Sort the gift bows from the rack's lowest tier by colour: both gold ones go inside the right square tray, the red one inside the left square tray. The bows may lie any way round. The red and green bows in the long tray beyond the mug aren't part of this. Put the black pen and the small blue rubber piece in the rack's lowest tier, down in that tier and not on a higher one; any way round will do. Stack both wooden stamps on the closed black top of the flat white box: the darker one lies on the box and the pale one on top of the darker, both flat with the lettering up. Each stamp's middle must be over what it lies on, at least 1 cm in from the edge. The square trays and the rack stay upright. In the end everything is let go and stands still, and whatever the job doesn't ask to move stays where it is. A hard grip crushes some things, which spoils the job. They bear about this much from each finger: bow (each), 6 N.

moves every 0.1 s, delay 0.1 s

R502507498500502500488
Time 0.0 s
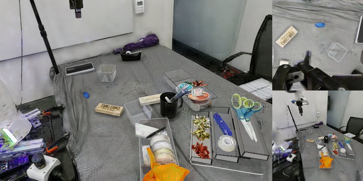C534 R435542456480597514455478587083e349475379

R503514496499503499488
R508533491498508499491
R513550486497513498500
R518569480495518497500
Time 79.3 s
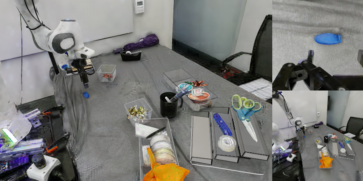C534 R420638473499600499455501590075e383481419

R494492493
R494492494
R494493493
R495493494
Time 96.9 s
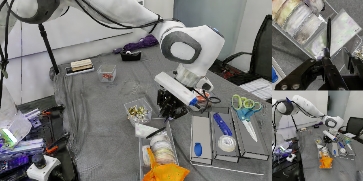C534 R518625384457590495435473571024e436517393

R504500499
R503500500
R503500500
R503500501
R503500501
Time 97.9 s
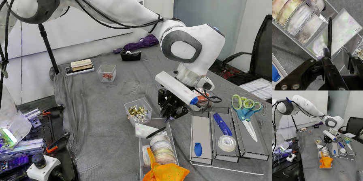C534 R518624384458591495435474572024e436517393

hold
hold
hold
R499498501
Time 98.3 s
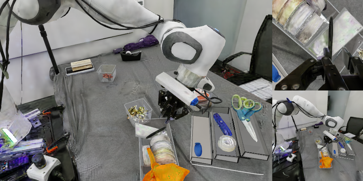C534 R519625384458590494435474572024e436518393

R499498501
R496506501
R494513502
R488530501500499501500
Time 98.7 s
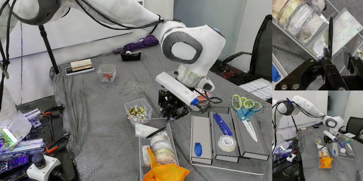C534 R519625384457590494435474572024e436518393

R484543500
R483545500
R483540500
R486530500
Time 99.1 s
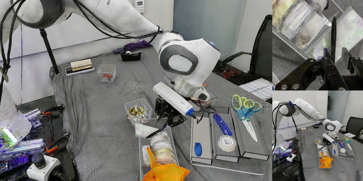C534 R515636383455589494436473571024e438520394

R489521500
R490513501
R490509502
R492505502
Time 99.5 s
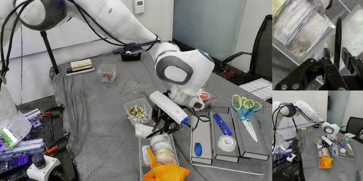C534 R512643383455589493436473572024e438522394

R493502503
R495500503
R496498503
R496498503
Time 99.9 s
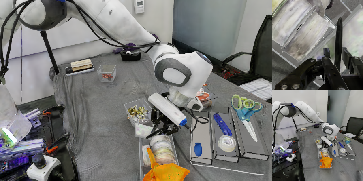C534 R511644383455589493436473572024e438521394

R496498502
R495497502
R494497502
R495498502
